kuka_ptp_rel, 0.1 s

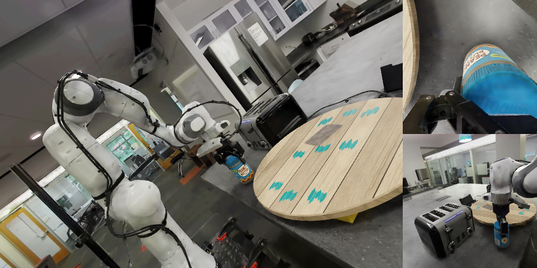R joints 25 -4 -3 -151 -2 149 -10, 393 166 85, 0 0 -100, -55 84 0, 76. Camera 112 -680 432, 27 95 -15, 72 -30 -62

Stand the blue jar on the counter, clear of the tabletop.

GRIP(88.0)
